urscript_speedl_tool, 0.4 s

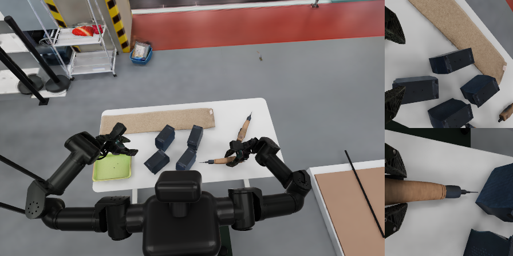R 187 1371 549, -57 82 -5, -7 1 100, 43. L -338 1154 552, 42 83 37, 67 0 -75, 69. Camera 1408, -1 87 50, 100 2 0

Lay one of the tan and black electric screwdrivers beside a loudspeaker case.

speedl(in_tool([-0.017, 0.001, 0.024, 0.00, 0.00, 0.00]), a=5) # right
rq_move(255) # right
speedl(in_tool([0.000, 0.000, 0.000, 0.00, 0.00, 0.00]), a=5) # left
rq_move(68) # left
